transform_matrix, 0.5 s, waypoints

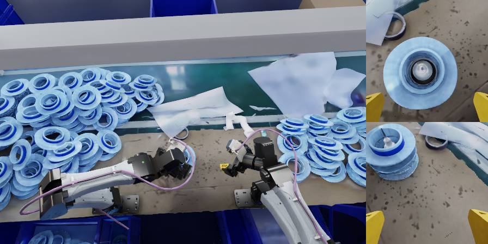R 156 -184 129, 44 65 -62, 82 -57 0, 89. L 147 33 149, 45 -37 -81, -59 -81 5, 92. Camera -117 0 956, 48 0 -88, -5 -100 -2
right matrix: 0.352 0.824 0.444 0.156 0.511 -0.567 0.646 -0.184 0.784 0.000 -0.620 0.129; gripper: 0.089
left matrix: 0.676 -0.587 0.446 0.147 -0.456 -0.808 -0.372 0.033 0.579 0.047 -0.814 0.149; gripper: 0.092

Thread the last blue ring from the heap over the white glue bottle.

right matrix: 0.352 0.825 0.442 0.156 0.512 -0.565 0.647 -0.184 0.784 -0.001 -0.621 0.129
left matrix: 0.671 -0.572 0.471 0.136 -0.456 -0.820 -0.346 0.052 0.585 0.017 -0.811 0.171; gripper: 0.093
